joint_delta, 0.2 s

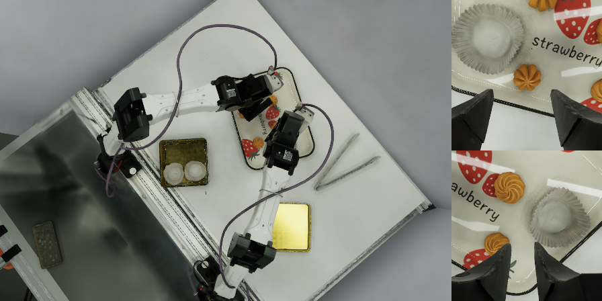R joints 31 138 129 -53 7 13, 480 -28 91, 46 14 -88, 29 -96 -1, 25. L joints -21 126 108 -45 -8 -16, 475 132 83, 45 -4 -89, -7 -100 1, 59. Camera 268 -4 957, 5 7 -100, 78 -63 0

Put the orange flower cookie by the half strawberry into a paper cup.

R500498492505500498501 L493506504490501514501
